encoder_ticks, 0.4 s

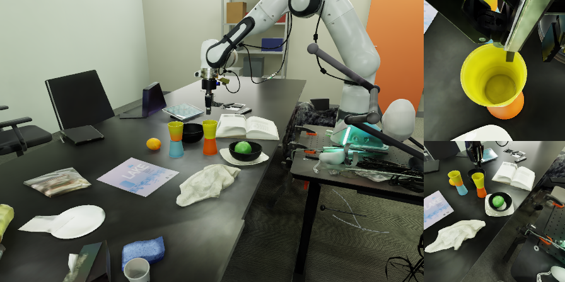R joints -3 35 2 -101 7 134 -25, 655 20 207, -2 13 -99, 31 -94 -13, 28. Camera 98 1264 614, 37 -85 -38, -92 -39 -1
2019,2442,2071,893,2133,3570,1765,28

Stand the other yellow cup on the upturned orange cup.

2016,2388,2067,897,2132,3497,1765,28
